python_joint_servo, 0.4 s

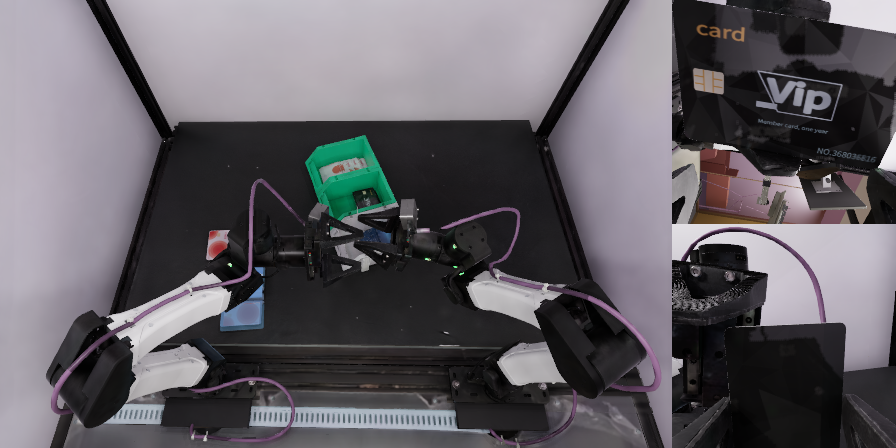R joints 32 78 26 68 -49 14, 222 -15 285, 14 98 17, 99 -13 -4, 53. L joints -38 65 33 30 50 -99, 178 -1 292, 3 -100 -2, 19 -1 98, 86. Camera -170 11 970, 51 3 -86, 2 -100 -2
right.servo_j([0.562, 1.363, 0.455, 1.182, -0.851, 0.250])
right.gripper.move(0.053)
left.servo_j([-0.659, 1.136, 0.582, 0.517, 0.871, -1.730])
left.gripper.move(0.086)

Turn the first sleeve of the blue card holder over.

right.servo_j([0.562, 1.362, 0.455, 1.182, -0.851, 0.250])
right.gripper.move(0.051)
left.servo_j([-0.651, 1.149, 0.567, 0.580, 0.882, -1.761])
left.gripper.move(0.087)
